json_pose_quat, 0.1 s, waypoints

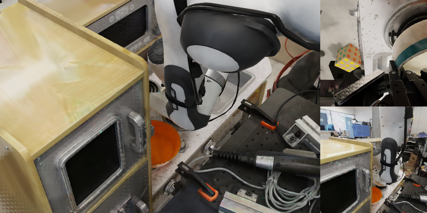R 516 -123 165, 4 -50 -87, 100 9 -1, 5. Camera 34 556 991, 48 -51 -71, -73 -68 0
{"arm": {"position": [0.516, -0.123, 0.165], "rotation": [0.187, 0.652, 0.714, -0.177], "gripper": 0.005}}

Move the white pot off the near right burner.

{"arm": {"position": [0.540, -0.129, 0.165], "rotation": [0.201, 0.590, 0.766, -0.155], "gripper": 0.000}}
